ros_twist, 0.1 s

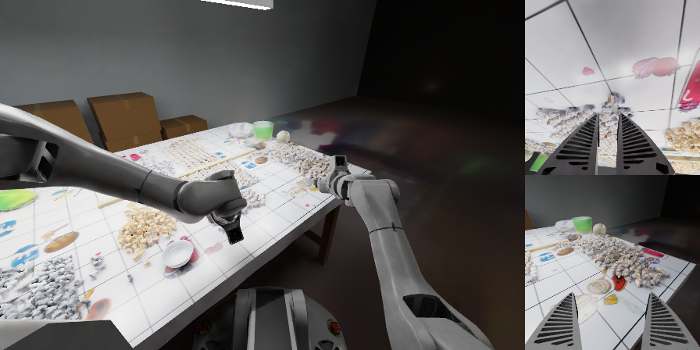R 506 -220 93, 88 2 -47, 1 -100 -2, 119. L 323 160 49, 63 18 -76, -41 90 -12, 31. Base. Camera -240 25 558, 86 0 -51, 0 -100 0

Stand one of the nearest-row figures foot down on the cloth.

right_twist: {linear: {x: 0.000, y: 0.000, z: 0.000}, angular: {x: 0.00, y: 0.00, z: 0.00}}
right_gripper: {position: 0.119}
left_twist: {linear: {x: -0.042, y: 0.028, z: -0.096}, angular: {x: 0.33, y: 0.33, z: -0.37}}
left_gripper: {position: 0.032}
cmd_vel: {linear: {x: 0.000, y: 0.000}, angular: {z: 0.00}}
